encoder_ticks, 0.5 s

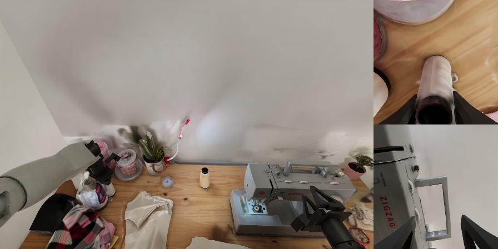R joints 13 -78 32 126 9 -34 -38, 477 -326 334, 100 7 -4, 5 -13 99, 50. L joints 65 46 -93 -51 44 49 39, 680 447 101, 4 -3 -100, -55 -84 0, 38. Torso joints -170. Base. Camera 153 62 857, 79 0 -61, 1 -100 1
2200,1162,2415,3476,2151,1665,1618,50,2783,2571,986,1469,2547,2610,2495,38,-170,0,0,2048

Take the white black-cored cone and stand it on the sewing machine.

2219,1234,2436,3490,2180,1762,1624,65,2797,2572,982,1465,2546,2619,2505,22,-170,0,0,2048
